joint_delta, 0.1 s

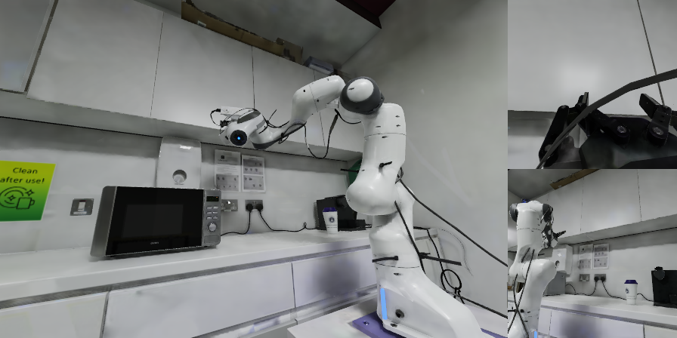R joints 5 -14 37 -109 -131 113 -56, 518 341 660, 75 -14 64, -18 -98 -1, 88. Camera -367 600 134, 89 -38 25, -39 -92 -3

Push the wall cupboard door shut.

done
